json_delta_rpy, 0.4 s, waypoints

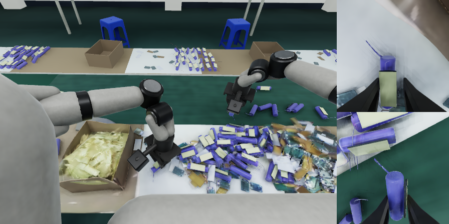R 548 -209 56, 7 -2 -100, 46 89 1, 23. L 328 84 18, -11 13 -99, 73 68 0, 30. Base. Camera 64 59 526, 70 -1 -72, -1 -100 0

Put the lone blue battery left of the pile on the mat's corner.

{"right": {"position": {"x": -0.2, "y": 0.0, "z": -0.2}, "grip": 0.19}, "left": {"position": {"x": -0.5, "y": 0.0, "z": -1.6}, "rotation": {"roll": 0.3, "pitch": 0.1, "yaw": 0.3}, "grip": 0.15}}
